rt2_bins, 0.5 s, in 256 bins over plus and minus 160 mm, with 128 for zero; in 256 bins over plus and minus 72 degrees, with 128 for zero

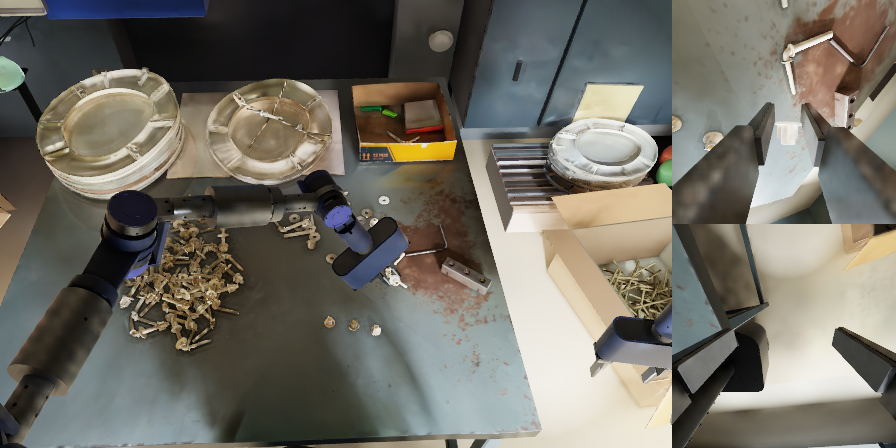R 420 -464 117, 1 1 -100, 1 -100 -1, 90. L 609 -11 80, 21 -38 -90, 60 -68 43, 24. Camera -71 23 1086, 63 9 -77, 13 -99 0

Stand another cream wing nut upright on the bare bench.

0 128 128 128 128 128 128 1 62 115 96 125 187 158 196
